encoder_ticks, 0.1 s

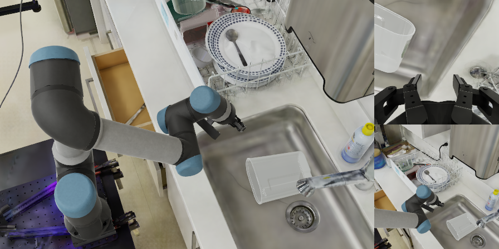R joints -189 -84 126 -159 -79 153, 553 98 90, 47 12 -88, -34 94 -6, 49. Camera 132 -587 1419, 17 47 -86, 94 -34 0
-98,1093,3486,238,1148,3791,49

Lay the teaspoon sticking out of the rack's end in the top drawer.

-98,1095,3463,289,1170,3720,49
